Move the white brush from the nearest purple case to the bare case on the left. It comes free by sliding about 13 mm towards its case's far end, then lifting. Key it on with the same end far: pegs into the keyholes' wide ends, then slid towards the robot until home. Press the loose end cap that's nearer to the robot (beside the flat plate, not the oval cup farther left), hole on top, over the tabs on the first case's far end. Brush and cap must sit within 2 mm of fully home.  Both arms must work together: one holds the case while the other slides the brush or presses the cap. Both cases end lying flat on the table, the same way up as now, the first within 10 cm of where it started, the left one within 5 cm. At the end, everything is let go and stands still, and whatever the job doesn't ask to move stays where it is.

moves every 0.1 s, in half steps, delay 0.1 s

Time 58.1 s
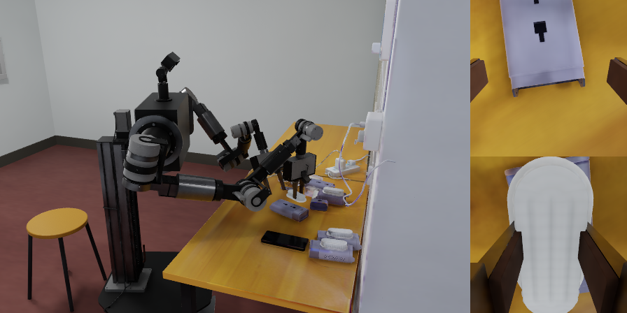C520 R563686641500600500420500440027e508661603 L544687658530587460421499439074e505676751 E500541

L504494500
hold
hold
hold
B505500506
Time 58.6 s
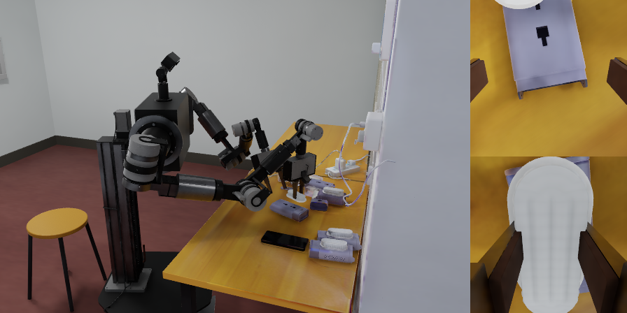C520 R563686641500600500420500440027e508661604 L544686658530586459420500441074e507675752 E500541

B510500511
B515501515
B518502518
B519503520
B520503520
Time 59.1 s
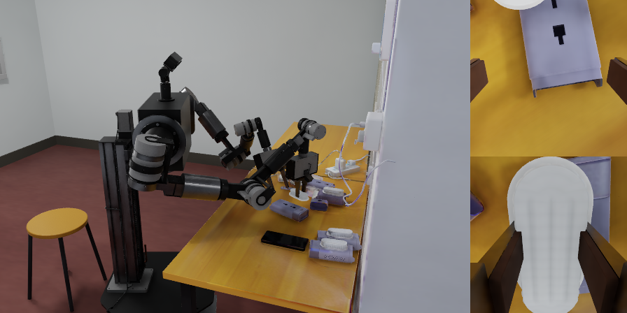C520 R566686645500600500421500438027e512661606 L548686661531586460421500439074e507675754 E500541

B520503520
B520502521
B520502520
B520502521
B520503521
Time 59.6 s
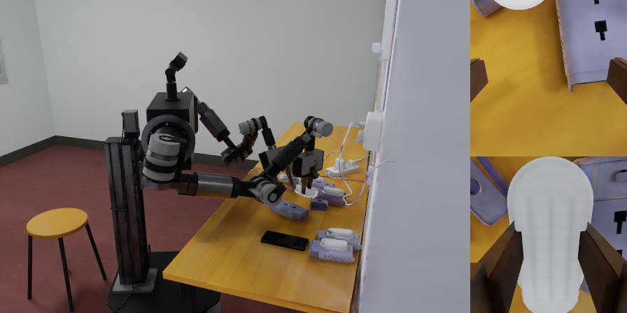C520 R574686653500600500424500435027e522661611 L554686669533586461424500435074e510675759 E500541

B520503521
B520503520
B520503520
B520502520
B520502520
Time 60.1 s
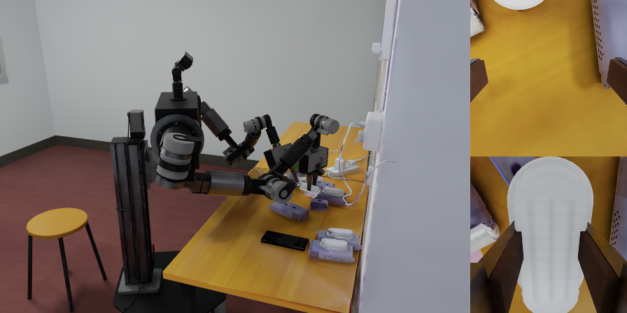C520 R581686661500600500427500432027e531661617 L561686676534586463427500432074e512675765 E500541

B520502521
B520503521
B520503521
B520503521
B520503520
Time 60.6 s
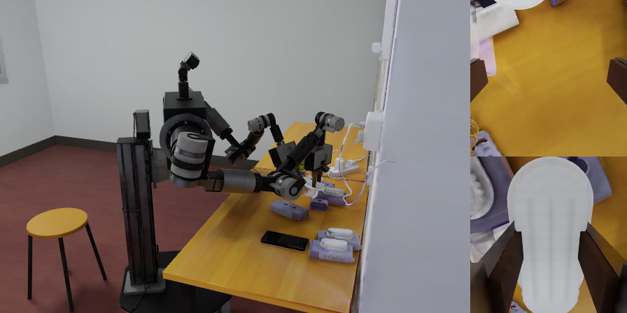C520 R588686671500600500431500428027e540661625 L567686685536586465430500428074e514675771 E500541

B520502520
B520502520
B520502520
B520502521
B520503521
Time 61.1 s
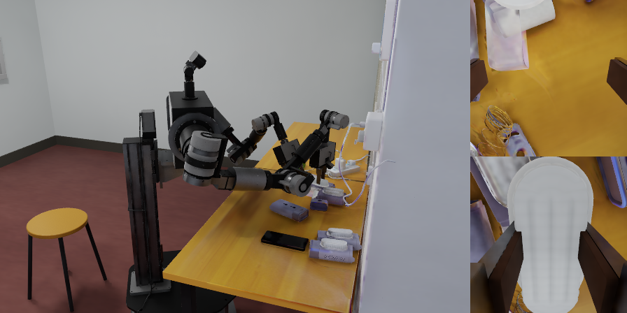C520 R594686680500600500434500425027e549661631 L573686693538586466434500425074e516675776 E500541

B520503520
B520503520
B520502520
B520502521
B520502521
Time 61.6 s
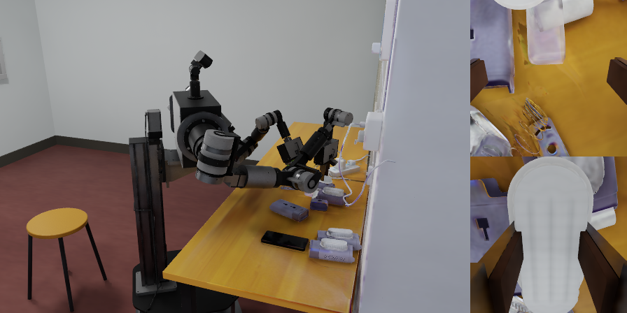C520 R600686689500600500438500422027e557661639 L578686701539586468437500422074e517675782 E500541

B520502521
B521502521
B521502520
B516502515
B511501510
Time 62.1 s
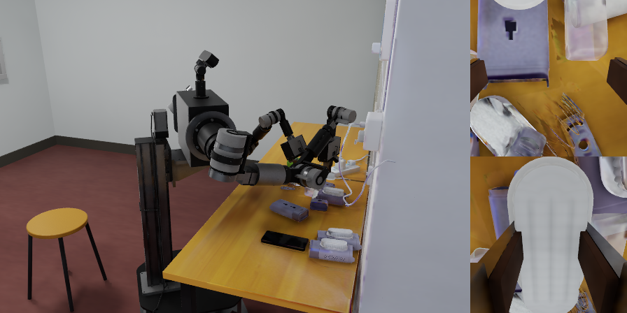C520 R606686699500600500441500419027e564661645 L583686710541586470441500419074e518675787 E500541

B506501505
hold
hold
hold
hold
R499508504 L489508501502498501460
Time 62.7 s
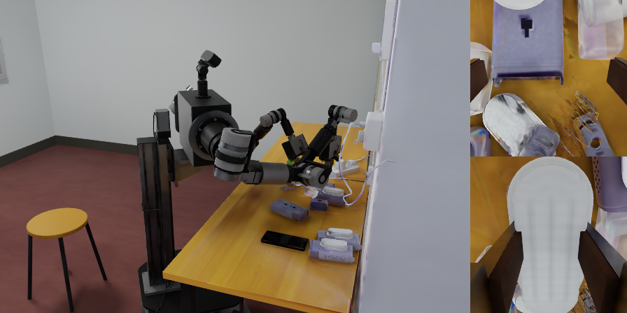C520 R606686701500600500442500419027e566661648 L584686711541586470442500419074e518676789 E500541

R496514505 L481518501502498501460
R496514505501498498490 L475534501500500500460
R496512505 L468546503499498502472
R497506503 L479536502499498502488
L489524501
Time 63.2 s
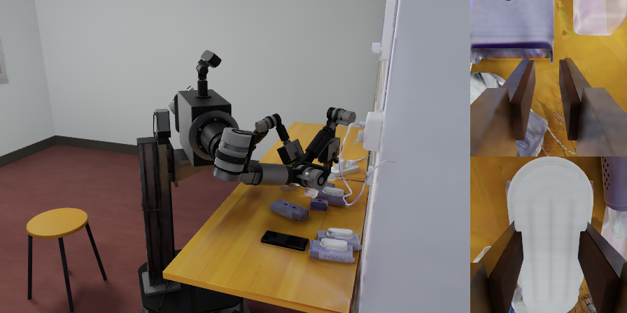C520 R606689702500600500443501418027e565663648 L578694712541587471443500418012e515681790 E500541

L496512501
hold
hold
hold
R498508501 L505506497
R498514501 L508514494
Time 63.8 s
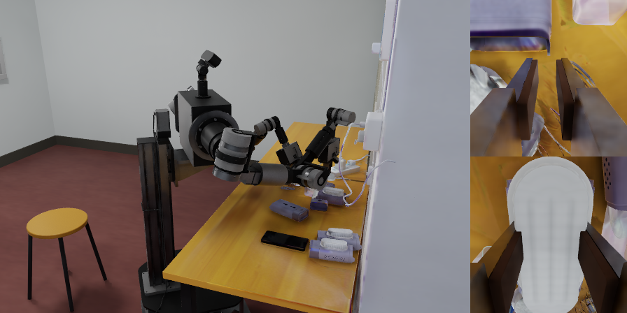C520 R606689702501600500443501418027e564663648 L578696712541587471443500418011e514683791 E500541

R495518503 L509518492
R494520505 L511520493
R497518503 L511522493
R498514501 L508522494e487514486
R498508501 L507518496e486514485
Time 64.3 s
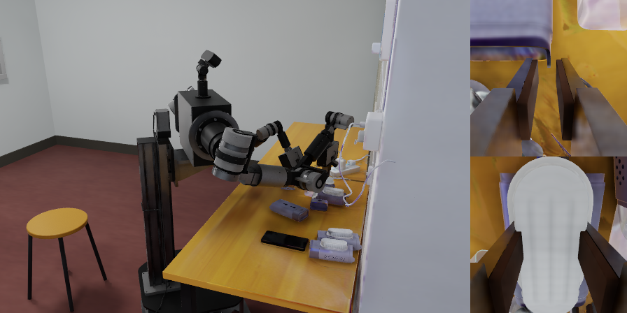C520 R605694703501600500443501418027e563666648 L581702710541587472443500418011e512684790 E500541

L506514493
L503506497500500500489
L500502500500500500489
hold
hold
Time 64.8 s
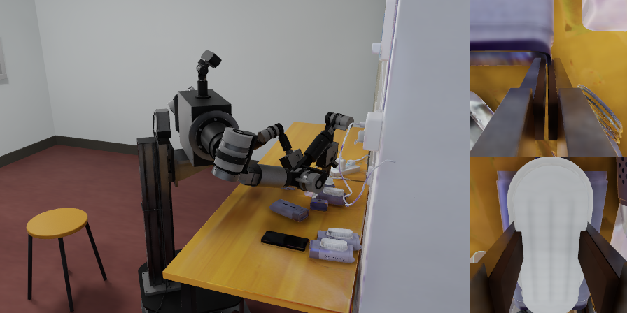C520 R605694703501600500443501418027e562667648 L581704709541587471443500418002e511686788 E500541

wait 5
R498504499500498500505
R496508499
R498508499
R500510500
R500506500
hold
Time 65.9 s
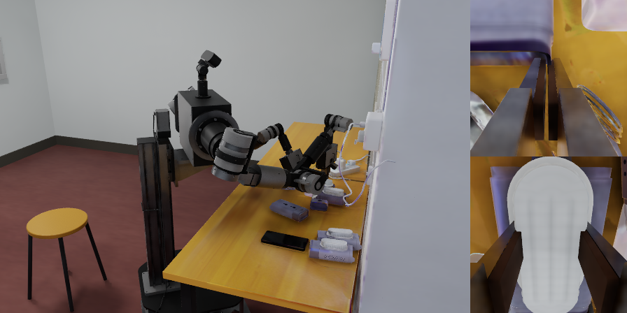C520 R604697703501600500443501418027e562668648 L581704709541587471443500418002e511686788 E500541

hold
R498500501
R494500505
R493498504
R495498503
R497500503
R495500503
